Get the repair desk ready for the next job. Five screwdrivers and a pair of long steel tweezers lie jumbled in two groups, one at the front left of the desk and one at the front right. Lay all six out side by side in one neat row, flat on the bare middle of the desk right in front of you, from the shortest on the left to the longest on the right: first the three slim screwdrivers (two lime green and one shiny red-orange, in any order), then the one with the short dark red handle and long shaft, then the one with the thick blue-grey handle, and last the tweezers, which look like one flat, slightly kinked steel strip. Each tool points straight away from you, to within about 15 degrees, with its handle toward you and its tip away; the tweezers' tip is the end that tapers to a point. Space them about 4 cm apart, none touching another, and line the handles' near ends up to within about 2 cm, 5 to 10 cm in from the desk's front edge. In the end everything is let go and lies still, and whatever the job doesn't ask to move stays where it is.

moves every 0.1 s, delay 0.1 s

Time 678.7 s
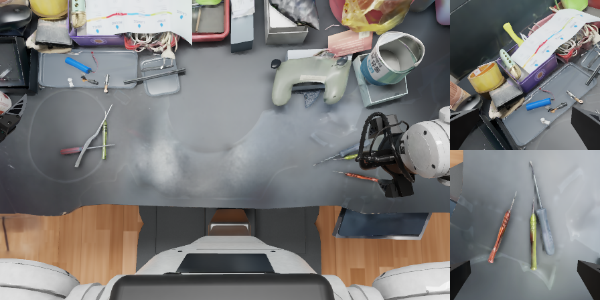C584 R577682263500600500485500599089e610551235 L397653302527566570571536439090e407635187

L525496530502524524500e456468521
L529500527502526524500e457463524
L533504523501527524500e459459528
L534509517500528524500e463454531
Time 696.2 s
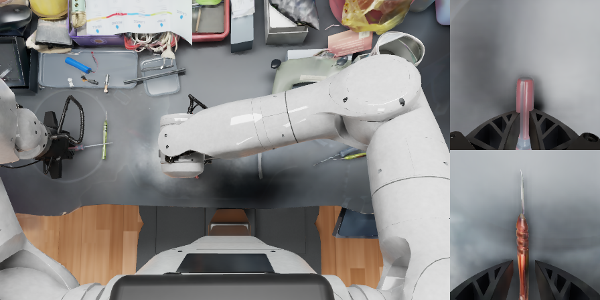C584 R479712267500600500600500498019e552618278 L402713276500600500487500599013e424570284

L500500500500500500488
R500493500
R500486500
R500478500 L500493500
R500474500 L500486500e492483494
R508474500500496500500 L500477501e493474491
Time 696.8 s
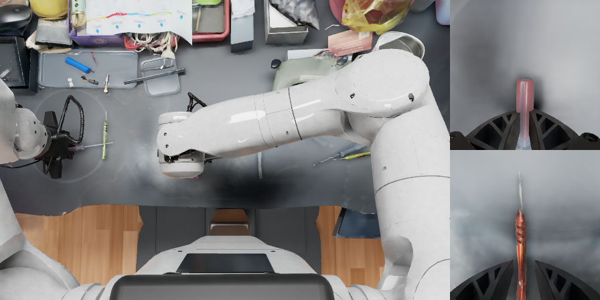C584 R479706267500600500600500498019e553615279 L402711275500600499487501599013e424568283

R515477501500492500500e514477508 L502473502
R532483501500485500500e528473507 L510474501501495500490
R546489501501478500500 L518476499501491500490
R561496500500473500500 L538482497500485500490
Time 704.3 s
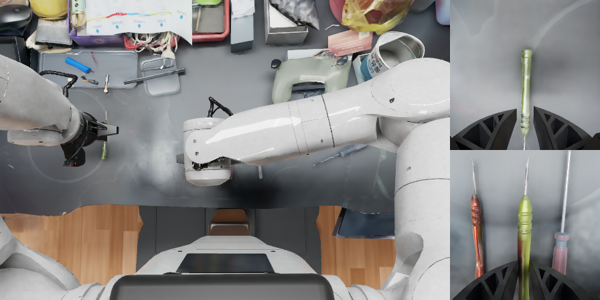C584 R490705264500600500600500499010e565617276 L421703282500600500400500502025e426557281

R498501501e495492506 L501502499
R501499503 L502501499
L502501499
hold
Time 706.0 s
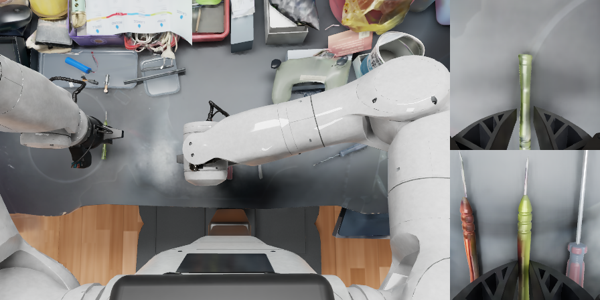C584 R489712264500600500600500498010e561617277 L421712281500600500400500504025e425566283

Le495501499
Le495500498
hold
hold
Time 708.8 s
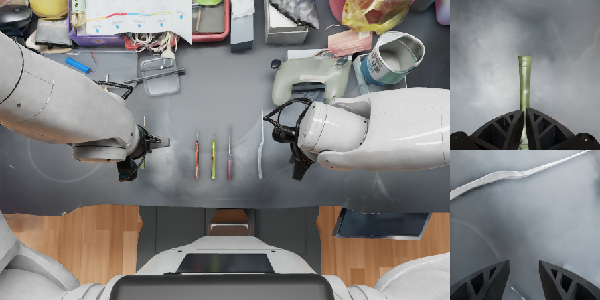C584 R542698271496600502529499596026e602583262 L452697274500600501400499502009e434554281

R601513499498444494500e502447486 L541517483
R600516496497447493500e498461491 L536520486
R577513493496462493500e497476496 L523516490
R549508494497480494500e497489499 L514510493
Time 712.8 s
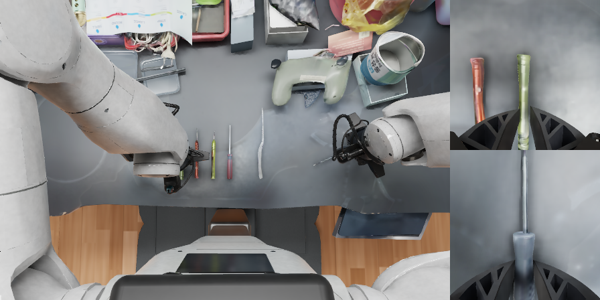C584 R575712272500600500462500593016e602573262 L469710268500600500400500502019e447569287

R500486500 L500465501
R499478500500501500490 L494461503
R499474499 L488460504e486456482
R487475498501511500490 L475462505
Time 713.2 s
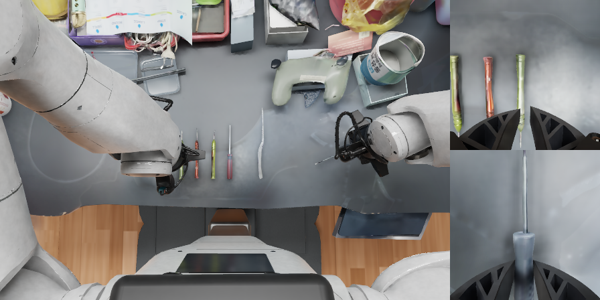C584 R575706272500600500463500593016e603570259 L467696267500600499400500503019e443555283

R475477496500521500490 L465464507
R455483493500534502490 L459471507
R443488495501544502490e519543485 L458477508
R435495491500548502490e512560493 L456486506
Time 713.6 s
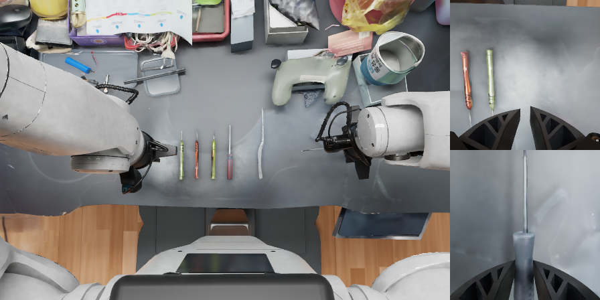C584 R564698271502600500502500600016e606571255 L453684268501600499400501503019e435540274

R433498493500549503490 L456493506
R431499492500553501490e479546528 L455497504
R426499489499560500490e465543540 L455499505
R420504485497568499490e452549547 L456500505
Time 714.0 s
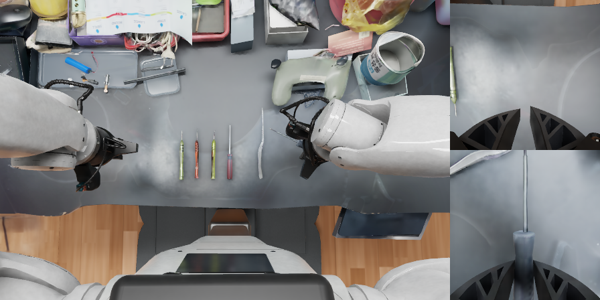C584 R543698270497600502553500585016e606588257 L436681270501600499400501503019e428535268

R418510480495575497490e442558545 L457500504e480500492
R426517477493571495490e440563537 L463500503e482500492
R434521474492561495490e442561525 L470500504
R455516481494538498490e460540513 L482500502
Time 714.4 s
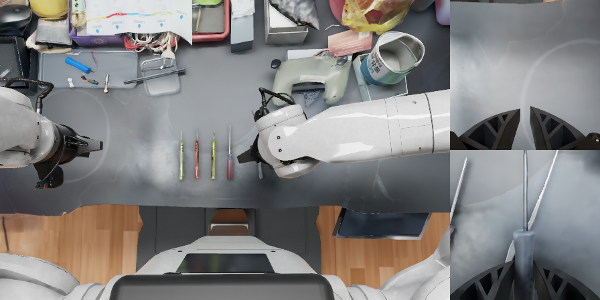C584 R518702268499600503598500522016e592602268 L420681271500600500400500503019e422535265

R475509491498515501490 L490500501
R493503501500505500490 L497500500
R498501500
hold
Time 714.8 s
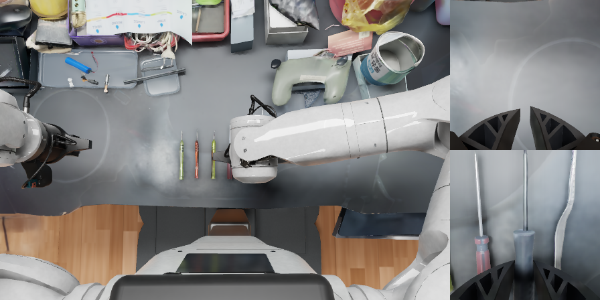C584 R509705264500600500600500498016e582612271 L416681272500600500400500502019e421535265

hold
hold
R500507500
R500514500
R500516499
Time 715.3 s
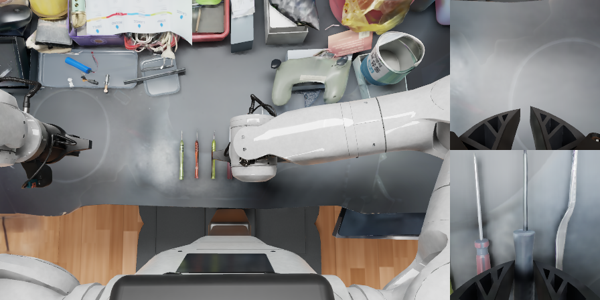C584 R509707264500600500600500497016e582612271 L416681272500600500400500502019e421535265

R501515499
R500510500
R500506499
R500503500
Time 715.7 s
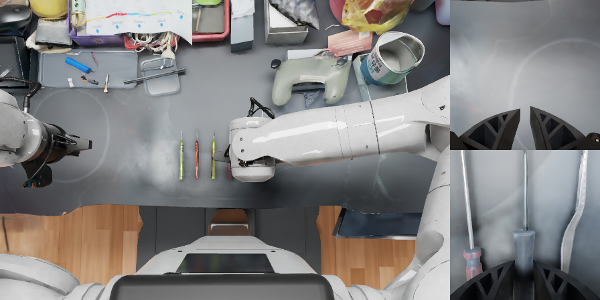C584 R509711264500600500600500497016e581614271 L416681272500600500400500502019e421535265

hold
hold
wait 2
R500500500500500500514
R500500500500500500511
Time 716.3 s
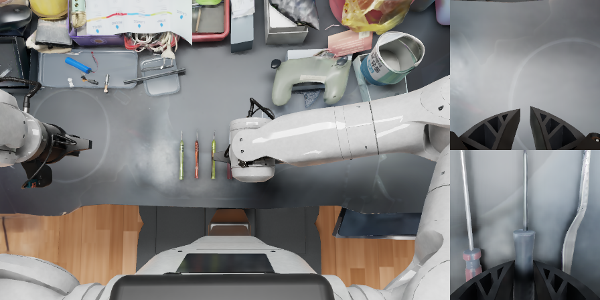C584 R509712264500600500600500497016e581615271 L416681272500600500400500502019e421535265

R500500500500500500509
hold
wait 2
R500491500
R500482500
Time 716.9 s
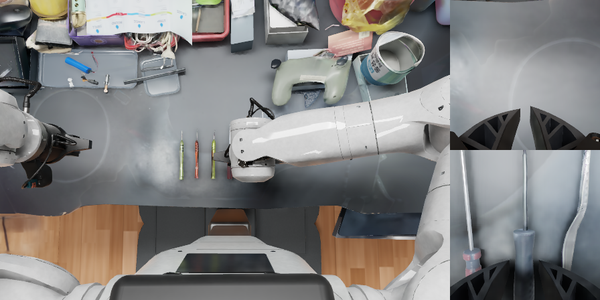C584 R509712264500600500600500498026e581614271 L416681272500600500400500502019e421535265

R499469501
R499462502
R494458503
R491457504
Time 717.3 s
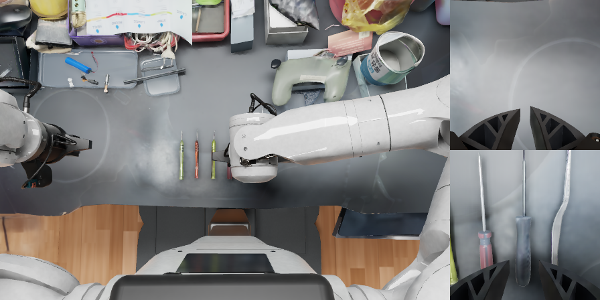C584 R509700264501600499600499498026e583610272 L416681272500600500400500502019e421535265

R488458505
R487460506e492473514
R487466505e489472515
R488471506
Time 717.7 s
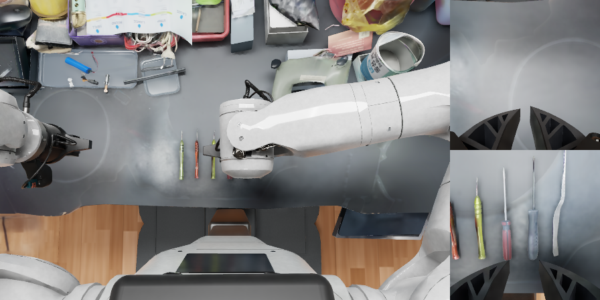C584 R505684265500600499600500497026e581602276 L416681272500600500400500502019e421535265

R491481503
R493487503
R497493501e496489504
R499497501e498491503
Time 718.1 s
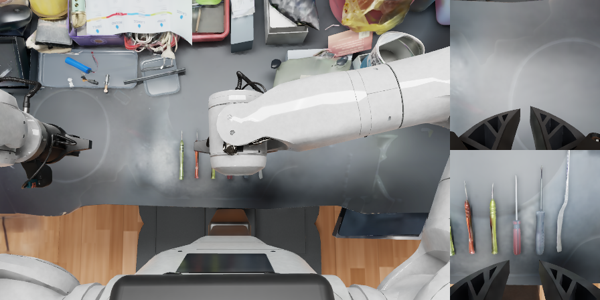C584 R502677266500600499600500498026e579597278 L416681272500600500400500502019e421535265

hold
hold
hold
hold
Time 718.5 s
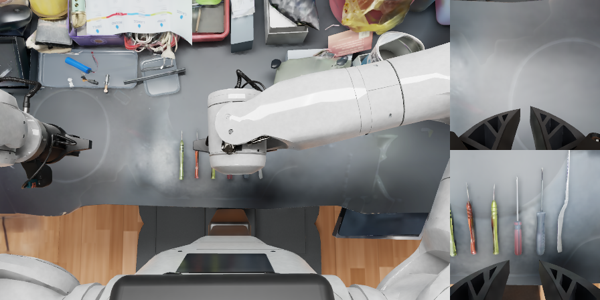C584 R502677267500600500600500497026e578595279 L416681272500600500400500502019e421535265

hold
hold
hold
hold
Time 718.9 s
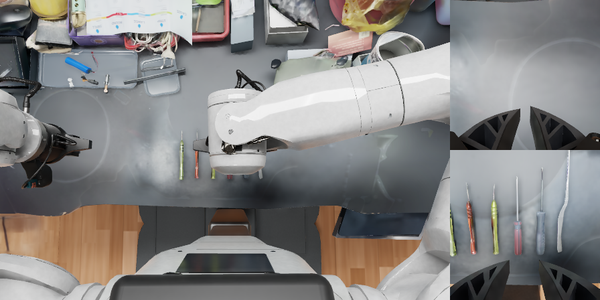C584 R502677267500600500600500497026e578595279 L416681272500600500400500502019e421535265

hold
hold
hold
hold
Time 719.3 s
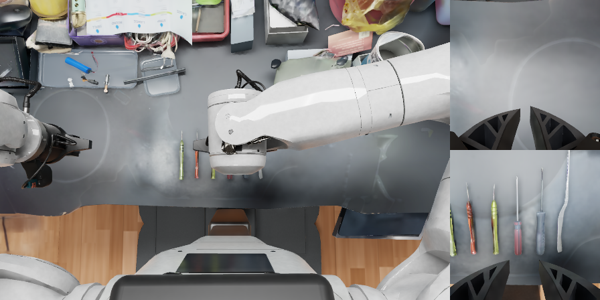C584 R502677267500600500600500497026e578595279 L416681272500600500400500502019e421535265

hold
hold
hold
hold
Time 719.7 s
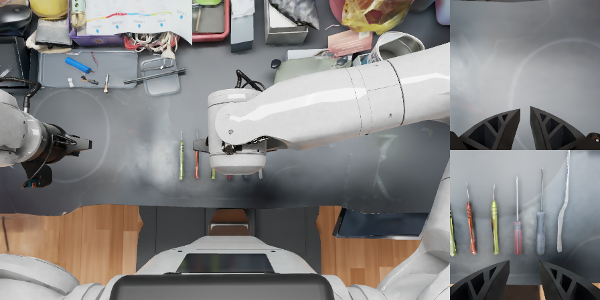C584 R502677267500600500600500497026e578595279 L416681272500600500400500502019e421535265

done
